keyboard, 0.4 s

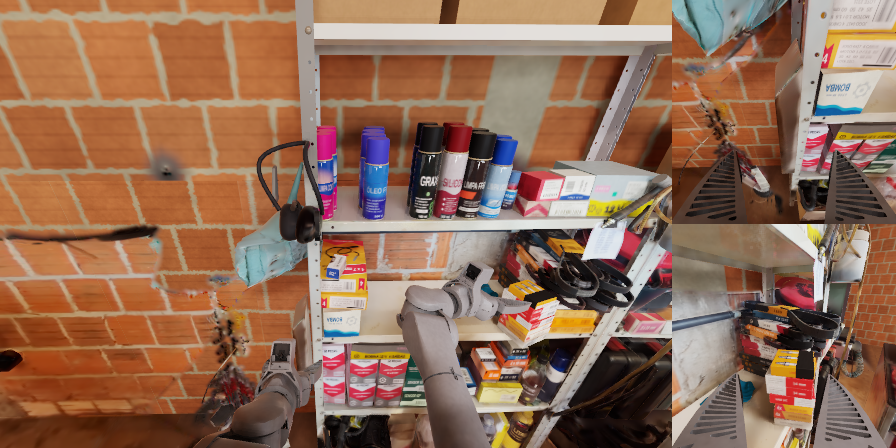R 453 492 571, 85 26 46, 48 0 -88, 112. L -103 626 452, 0 62 78, 100 1 -1, 119. Base. Camera 685, 0 45 89, 100 0 0

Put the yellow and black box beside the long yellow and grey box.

R> d40 f19 w3 e3 x4
